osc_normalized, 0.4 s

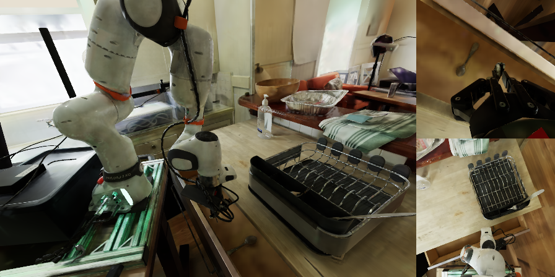R 302 -56 -66, -1 2 -100, -76 65 2, 20. Camera 282 -537 497, 6 90 -44, 99 -11 -11

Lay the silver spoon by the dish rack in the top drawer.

[0.020, -0.017, -0.209, -0.026, -0.003, -0.431, 1.00]
